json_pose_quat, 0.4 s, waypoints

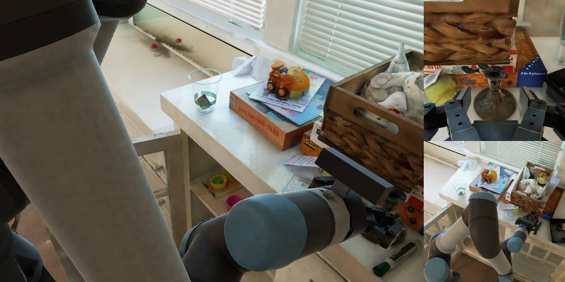R 467 -404 502, 88 -21 -42, -23 -97 0, 59. Camera 23 -450 908, 59 53 -61, 66 -75 0
{"arm": {"position": [0.467, -0.404, 0.502], "rotation": [0.062, 0.838, -0.097, 0.534], "gripper": 0.059}}

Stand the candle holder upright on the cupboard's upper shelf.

{"arm": {"position": [0.539, -0.421, 0.469], "rotation": [0.061, 0.853, -0.098, 0.509]}}
